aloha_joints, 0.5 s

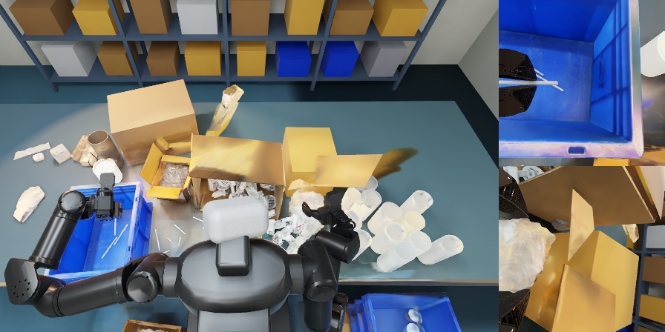R joints 18 -8 -28 -154 19 70 59, 385 -342 216, 81 19 -56, 26 -96 5, 92. L joints 47 75 56 -112 140 71 72, 322 504 210, 25 23 -94, 14 -97 -20, 4. Camera -189 -20 1315, 56 -3 -82, -3 -100 2
[0.817, 1.311, 0.971, -1.956, 2.437, 1.246, 1.261, 0.04, 0.311, -0.134, -0.484, -2.684, 0.332, 1.215, 1.032, 1.00]

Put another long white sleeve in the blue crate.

[0.903, 1.399, 0.689, -1.771, 2.209, 1.093, 0.977, 0.00, 0.311, -0.134, -0.484, -2.684, 0.332, 1.215, 1.032, 1.00]
